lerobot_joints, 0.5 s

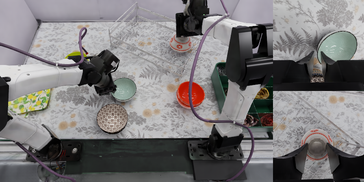R joints 8 114 84 -11 2 1, 527 -233 118, 76 7 -65, 11 -99 3, 49. L joints -42 86 50 -32 -14 -57, 239 104 60, 44 -7 -90, 26 -95 19, 18. Camera -136 -8 706, 50 0 -87, 0 -100 0
{"right_j1.pos": 8.2, "right_j2.pos": 113.7, "right_j3.pos": 83.9, "right_j4.pos": -10.5, "right_j5.pos": 2.0, "right_j6.pos": 0.7, "right_grip.pos": 57, "left_j1.pos": -42.3, "left_j2.pos": 86.2, "left_j3.pos": 50.3, "left_j4.pos": -31.9, "left_j5.pos": -13.8, "left_j6.pos": -56.7, "left_grip.pos": 21}

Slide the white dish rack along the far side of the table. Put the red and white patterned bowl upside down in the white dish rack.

{"right_j1.pos": 8.3, "right_j2.pos": 113.5, "right_j3.pos": 83.9, "right_j4.pos": -10.6, "right_j5.pos": 2.1, "right_j6.pos": 0.7, "right_grip.pos": 86, "left_j1.pos": -42.2, "left_j2.pos": 86.0, "left_j3.pos": 50.1, "left_j4.pos": -31.9, "left_j5.pos": -13.9, "left_j6.pos": -57.1, "left_grip.pos": 0}
